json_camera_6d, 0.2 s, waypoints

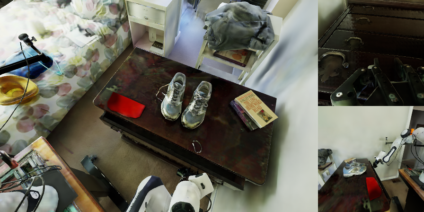R 173 329 739, 32 6 94, -90 -30 33, 36. Camera 709, 1 -46 -89
{"arm": {"position": [0.173, 0.329, 0.739], "rotation": [-0.301, 0.953, 0.039, -0.898, -0.297, 0.326], "gripper": 0.036}}

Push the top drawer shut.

{"arm": {"position": [0.200, 0.289, 0.757], "rotation": [-0.285, 0.954, 0.091, -0.890, -0.299, 0.345], "gripper": 0.036}}
